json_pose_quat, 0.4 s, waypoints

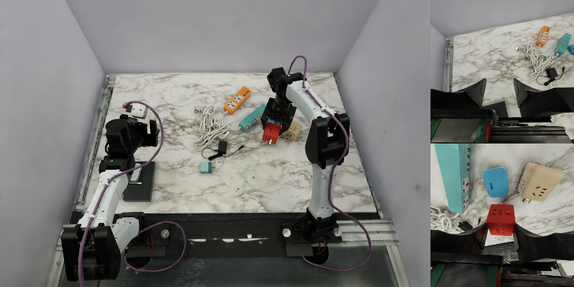R 389 -201 94, 7 -6 -100, -43 -90 2, 60. L 339 276 183, 91 -22 -35, -24 -97 0, 68. Camera -168 41 960, 49 -1 -87, -1 -100 0
{"right": {"position": [0.389, -0.201, 0.094], "rotation": [0.021, 0.975, -0.219, 0.043], "gripper": 0.060}, "left": {"position": [0.339, 0.276, 0.183], "rotation": [0.067, 0.815, -0.099, 0.566], "gripper": 0.068}}

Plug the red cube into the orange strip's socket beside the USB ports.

{"right": {"position": [0.450, -0.147, 0.200], "rotation": [0.084, 0.919, -0.246, 0.296], "gripper": 0.018}}
